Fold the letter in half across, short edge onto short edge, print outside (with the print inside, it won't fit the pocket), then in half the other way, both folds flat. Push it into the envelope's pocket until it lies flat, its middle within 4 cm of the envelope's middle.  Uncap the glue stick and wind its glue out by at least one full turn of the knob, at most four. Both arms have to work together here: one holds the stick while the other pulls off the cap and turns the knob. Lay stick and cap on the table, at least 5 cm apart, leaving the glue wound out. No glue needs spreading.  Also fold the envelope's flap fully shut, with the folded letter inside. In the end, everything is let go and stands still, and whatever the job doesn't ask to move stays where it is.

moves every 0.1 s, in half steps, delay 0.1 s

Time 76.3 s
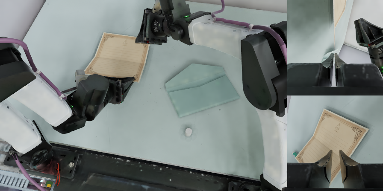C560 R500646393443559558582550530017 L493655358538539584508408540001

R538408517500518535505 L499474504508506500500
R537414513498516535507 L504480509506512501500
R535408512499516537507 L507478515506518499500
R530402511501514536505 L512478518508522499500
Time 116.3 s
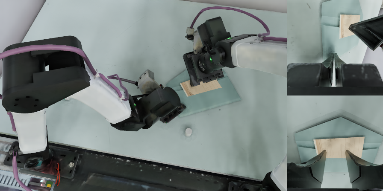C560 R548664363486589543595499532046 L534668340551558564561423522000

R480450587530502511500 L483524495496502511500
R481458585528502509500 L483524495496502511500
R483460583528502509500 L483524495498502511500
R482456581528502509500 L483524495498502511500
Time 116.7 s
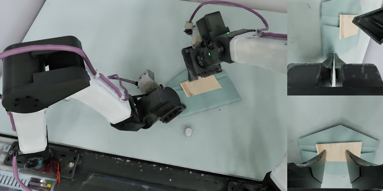C560 R547663365486589544595499532046 L534668340551558564561423522000

R486452576528502509500 L483524495498502511500
R487452572528502509500 L483524495496502511500
R487454570528502509500 L483524495496502511500
R487456570530502509500 L483524495498502511500
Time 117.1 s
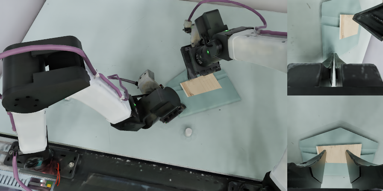C560 R546663366486589544595499532046 L534668340551558564561423522000

R487456570530502511500 L483524495498502511500
R488458565528502509500 L483524495496502511500
R489464559526500509500 L483524495498502511500
R489472549522500508500 L483524495498502511500
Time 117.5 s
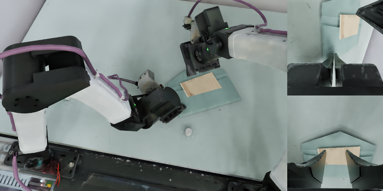C560 R545661369485587547595499532046 L534668340551558564561423522000

R492480536517500505500 L483524495496502511500
R499486525513500504500 L483524495496502511500
R499490518509500502500 L483524495498502511500
R500494510 L482524493498502511500
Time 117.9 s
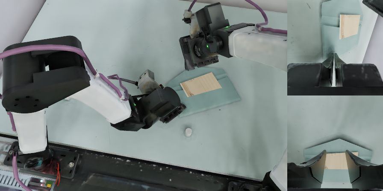C560 R544658374483583553595500531046 L534668340551558564561423522000

R501498504 L483524495496502511500
L483524495496502511500
L483524495498502511500
R501502496 L483524495498502511500
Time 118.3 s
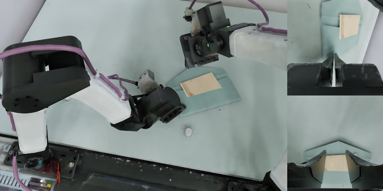C560 R544658375482582555595499531046 L534668340551558564561423522000

R501502496 L483524495496502511500
R501502496 L483524495496502511500
R501502496 L483524495498502511500
R501502496 L483524495498502511500
R501502496 L483524495496502511500
R501502496 L483522495498502511500
R501518494 L483524495498502511500
R502532491 L483524495496502511500
R502544491496500499500 L483524495496502511500
R502554489 L483524495496502511500
R502546491 L483524495498502511500
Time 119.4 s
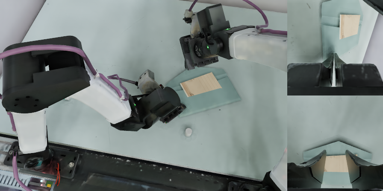C560 R544660375482582555595499531046 L534668340551558564561423522000

R502542491 L483524495498502511500
R500536492 L482524493496502511500
R501532496 L483524495496502511500
R501534494 L483524495496502511500
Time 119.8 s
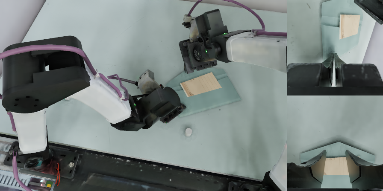C560 R544664375483582554595499531046 L534668340551558564561423522000

R501536494 L483524495498502511500
R500536492 L482524493496502511500
R502538491 L483524495496502511500
R502532491 L483524495496502511500
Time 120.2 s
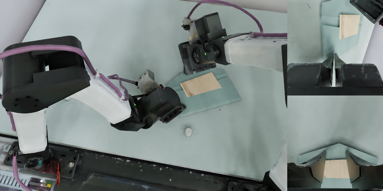C560 R544667375482582554595499531046 L534668340551558564561423522000

R500524492 L483524495498502511500
R501518494 L483524495496502511500
R502518491 L483524495496502511500
R502518491 L483522495498502511500
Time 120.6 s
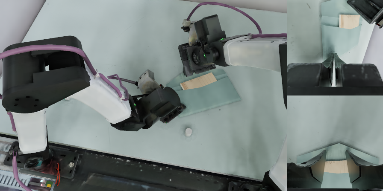C560 R544667375482582555595499531046 L534668340551558564561423522000

R502518491 L483524495498502511500
R502516491 L482524493496502511500
R501512494 L483522495496502511500
R501510494 L483524495498502511500
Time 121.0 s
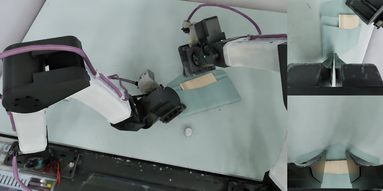C560 R545669374483582554595499531046 L534668340551558564561423522000

R501510494 L483524495496502511500
R501510494 L483524495496502511500
R501510494 L483524495498502511500
R501508494 L483524495498502511500
R501508494 L483524495498502511500
R501508494 L483524495496502511500
R501508494 L483524495496502511500
R501508494 L483524495496502511500
R501508494 L483524495498502511500
R503510485 L482524493498502511500
R508512476 L483524495496502511500
R511512470 L483524495496502511500
R513514461493500497500 L483524495498502511500
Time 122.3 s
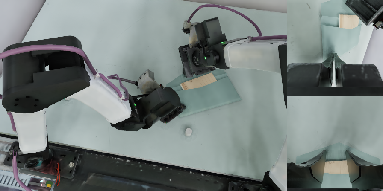C560 R545668374482580557595499531046 L534668340551558564561423522000

R516514452491500496500 L482524493496502511500
R518514444487500496500 L482524493496502511500
R521516437485500495500 L483524495498502511500
R520516435482500493500 L483524495498502511500
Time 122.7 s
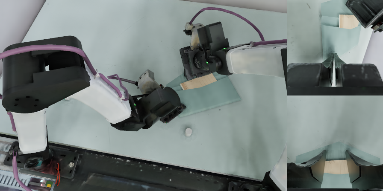C560 R545668373480578560595500532046 L534668340551558564561423522000

R519516439482500493500 L483524495496502511500
R520516441482500493500 L483524495496502511500
R520514441482500493500 L483524495498502511500
R520514441482500493500 L483524495498502511500
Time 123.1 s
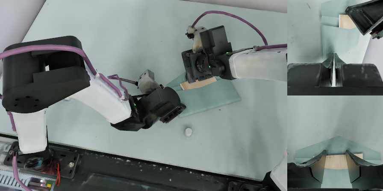C560 R546668370480578560595500532046 L534668340551558564561423522000

R518514446482500493500 L483524495496502511500
R516514452482502493500 L483524495496502511500
R514514457482500493500 L483524495496502511500
R513514459482500493500 L483524495496502511500
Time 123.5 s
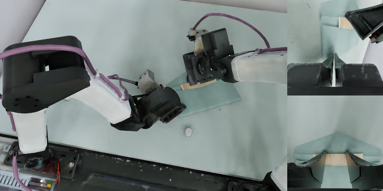C560 R547668368481578559595500532046 L534668340551558564561423522000

R515514461482500493500 L483524495498502511500
R513514461482500493500 L483524495496502511500
R513514461483502495500 L483524495496502511500
R513514463485500495500 L483524495496502511500
R511514470487500494500 L482524493498502511500
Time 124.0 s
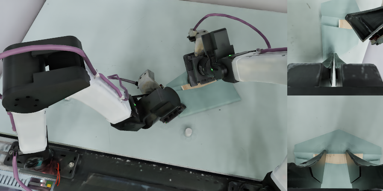C560 R547668366481579558595500532046 L534668340551558564561423522000

R508514476489500496500 L483524495496502511500
R505512483491500498500 L483524495496502511500
R504510489493502497500 L482524493496502511500
R504510489493500497500 L482524493496502511500
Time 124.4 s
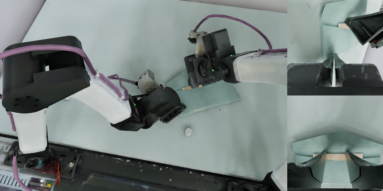C560 R548668365482581556595500532046 L534668340551558564561423522000

R504510491 L483524495496502511500
R504510491 L483524495496502511500
R504510491 L482524493498502511500
R502508491 L483524495496502511500
R502508491 L483524495496502511500
R502508491 L483524495496502511500
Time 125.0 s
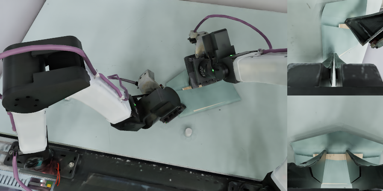C560 R548668364482581556595500532046 L534668340551558564561423522000

R503510493 L482524493496502511500
R503508493 L483524495498502511500
R503508493 L482524493496502511500
R503508493 L483524495496502511500
R503508493 L483524495496502511500
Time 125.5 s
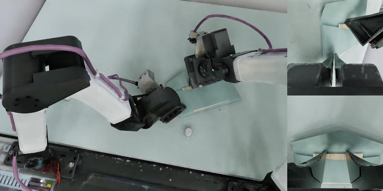C560 R548668364482581555595500532046 L534668340551558564561423522000

R503508493 L483522495498502511500
R503508493 L482524493498502511500
R503508493 L483524495496502511500
R503508493 L483524495496502511500
R503508493 L482524493496502511500
R502472500494502499500 L482524493496502511500
R499436504491502498500 L483524495496502511500
R493412518483500495494 L483524495496502511500
R485392539485500497494 L483524495498500511500
R472388577487500498488 L481524495498500511500
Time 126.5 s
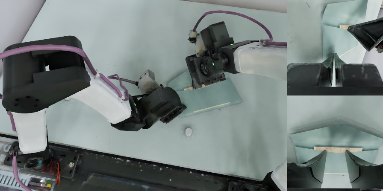C560 R550665360488590542595498531043 L534668340551558564561423522000

R462400603492500500488 L481522495498500511500
R458426614494500501488 L481522495498500511500
R458446614496500503488 L481522495498500511500
R459466609507500505488 L481524495498500511500
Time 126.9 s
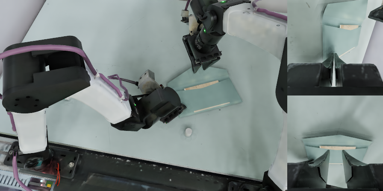C560 R547656369494597525595498531027 L534668340551558564561423522000

R459478609516498509488 L481522495498500511500
R465490596525498512489 L481522495498500511500
R467496594531500513491 L481522495498500511500
R468498587535500514493 L481522495498500511500
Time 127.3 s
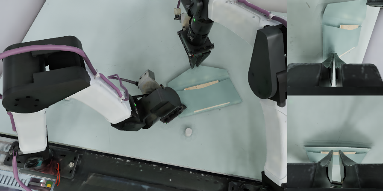C560 R545661373498599513595498532008 L534668340551558564561423522000

R468494589539500515495 L481524495498500511500
R468492589542500517500 L481524495498500511500
R466486592544500518500 L481522495498500511500
R466486592544500518500 L481522495498500511500
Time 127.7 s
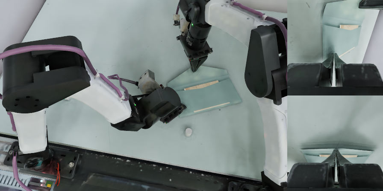C560 R545665372499599511595498532000 L534668340551558564561423522000

R465482594546500518500 L481522495498500511500
R465482594546500518500 L481522495498500511500
R465482594544500518500 L481522495498500511500
R465480596546500518500 L481522495498500511500
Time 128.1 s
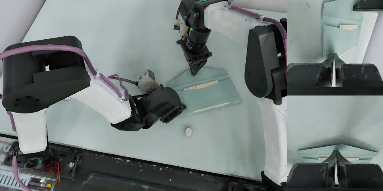C560 R546669372499599510595498532000 L534668340551558564561423522000

R465478598546500518500 L481524495498500511500
R465476594544500518500 L481522495498500511500
R465470596544500518500 L481522495498500511500
R465468596544500518500 L481522495498500511500
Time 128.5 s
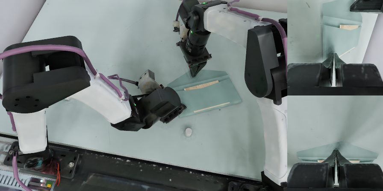C560 R546670372499599511595498532000 L534668340551558564561423522000

R465468596544500518500 L481522495498500511500
R465468596544500518500 L481522495498500511500
R465468596544498518500 L481522495498500511500
R465468596544498516500 L481524495498500511500
R465468594544500516500 L481524495498500511500
R467468594544500516500 L481522495498500511500
R466468592542500517500 L481522495498500511500
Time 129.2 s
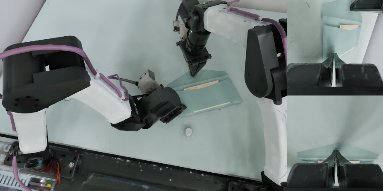C560 R545670373498599513595498532000 L534668340551558564561423522000

R469470585539500515500 L481524495498500511500
R478472567530500511500 L481522495498500511500
R485474550524500508500 L481522495498500511500
R490476534517500505500 L481522495498500511500
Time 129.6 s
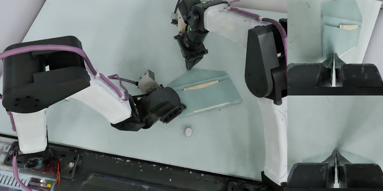C560 R542669380493597524595499532000 L534668340551558564561423522000

R495482519511500502500 L481522495498500511500
R500490508 L481522495498500511500
L481522495498500511500
R503504495 L481522495498500511500
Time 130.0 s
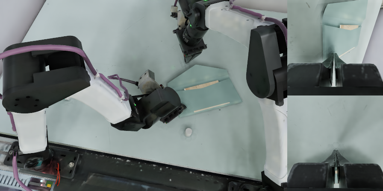C560 R541666384490595530595500532000 L534668340551558564561423522000

R505506495 L481522495498500511500
R503506493 L481522495498500511500
R503506493 L481522495498500511500
R503506493 L481522495498500511500
R503506493 L481522495498500511500
R503506493 L481522495498500511500
R503506493 L481524495498500511500
R503506493 L481524495498500511500
R507504484 L481524495498500511500
R509504474 L481522495498500511500
R513502463 L481522495498500511500
R514494465 L481524495498500511500
R509482472 L481524495498500511500
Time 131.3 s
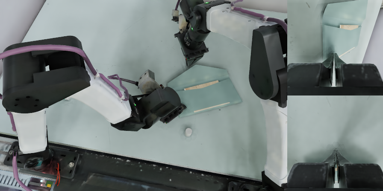C560 R542667380491596527595499532000 L534668340551558564561423522000

R508478476 L481522495498500511500
R509480472 L481522495498500511500
R509482472 L481522495498500511500
R511484470 L481524495498500511500
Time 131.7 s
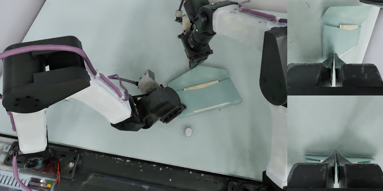C560 R544662374491595529595499532000 L534668340551558564561423522000

R510484468 L481522495498500511500
R512488465 L481522495498500511500
R512492465 L481524495498500511500
R510500466 L481524495498500511500
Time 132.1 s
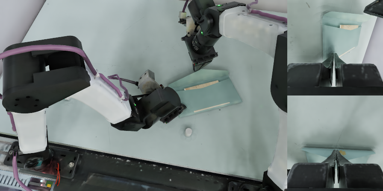C560 R546660369491595529595499532000 L534668340551558564561423522000

R510506466 L481524495498500511500
R510514468 L481522495498500511500
R509520470 L481522495498500511500
R506526479 L481522495498500511500
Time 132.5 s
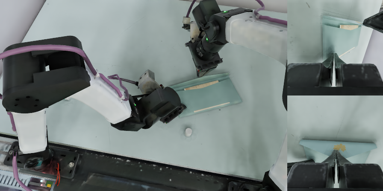C560 R548660363491596528595499532000 L534668340551558564561423522000

R503530483 L481522495498500511500
R500530492 L481522495498500511500
R499530494 L481522495498500511500
R498528498 L481522495498500511500
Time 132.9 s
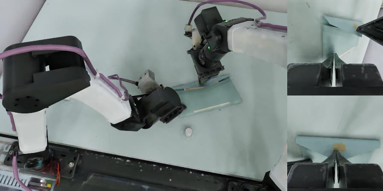C560 R550663359491596528595499532000 L534668340551558564561423522000

R498526500 L481524495498500511500
R496518503 L481522495498500511500
R496518503 L481524495498500511500
R496520503 L481522495498500511500
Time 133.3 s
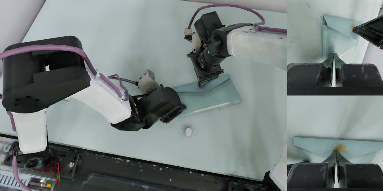C560 R550666359491595529595499532000 L534668340551558564561423522000

R498526498 L481522495498500511500
R499530496 L481522495498500511500
R499528496 L481524495498500511500
R498524498 L481522495498500511500
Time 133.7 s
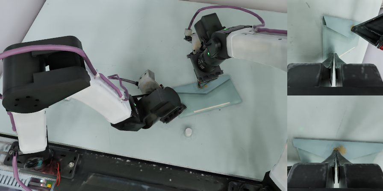C560 R550667359491595530595499532000 L534668340551558564561423522000

R498520498 L481522495498500511500
R498520498 L481522495498500511500
R499520496 L481522495498500511500
R499520496 L481522495498500511500
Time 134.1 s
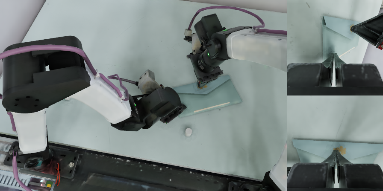C560 R549667360490595531595499532000 L534668340551558564561423522000

R499520496 L481522495498500511500
R499516496 L481522495498500511500
R499514496 L481522495498500511500
R501512496 L481522495498500511500
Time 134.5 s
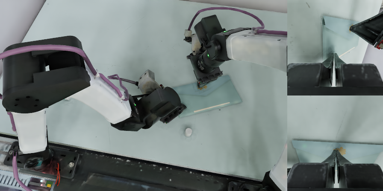C560 R549668360490594531595499532000 L534668340551558564561423522000

R503512495 L481522495498500511500
R503510495 L481524495498500511500
R503510495 L481522495498500511500
R501510496 L481522495498500511500
R501510496 L481522495498500511500
R501510496 L481522495498500511500
R503510495 L481522495498500511500
R503510495 L481522495498500511500
R503510495 L481524495498500511500
R501510496 L481522495498500511500
R501504496 L481522495498500511500
R501500496 L481522495498500511500
R499492504502500502500 L481522495498500511500
R496482513507500503500 L481522495498500511500
R492472524511500504500 L481522495498500511500
R488460533517500505500 L481524495498500511500
R493436518517500505500 L489512498499500506500
R500412500517500505500 L500500500500500500500
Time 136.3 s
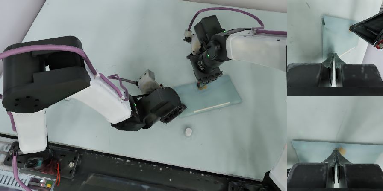C560 R549668360490594531595499532000 L534668340551558564561423522000

R502410498515500505500
R508396478515500505518 L507492503501500496500
R515396459509500502518 L511482504503498493500
R517412452504500501516 L513480506502498491500
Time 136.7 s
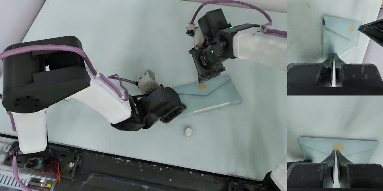C560 R550660360488592537595500532010 L534668340551558564561423522000

R522410443502500502523 L520470508504498487500
R523412437502500500522 L527460511505498483500
R522418435500500500516 L528454511507498480500
R515434450 L511432504505498481500
